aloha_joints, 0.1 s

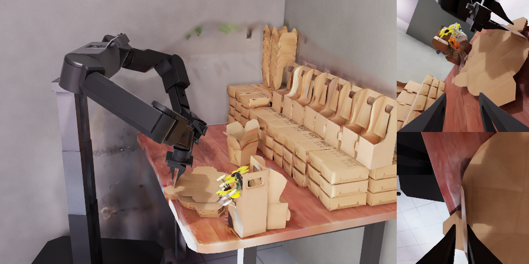R joints -71 31 113 -96 -69 25 55, 308 -102 58, -22 12 -97, 97 9 -21, 13. L joints 60 -51 -115 97 4 26 24, 380 114 139, 36 -92 -14, -56 -10 -82, 42. Camera 563 -1705 835, -10 93 -34, 99 10 0
[1.042, -0.894, -2.008, 1.696, 0.073, 0.454, 0.418, 0.42, -1.247, 0.547, 1.970, -1.680, -1.196, 0.432, 0.967, 0.13]

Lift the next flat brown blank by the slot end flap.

[1.042, -0.894, -2.008, 1.696, 0.073, 0.454, 0.418, 0.44, -1.229, 0.524, 1.971, -1.658, -1.182, 0.432, 0.961, 0.12]
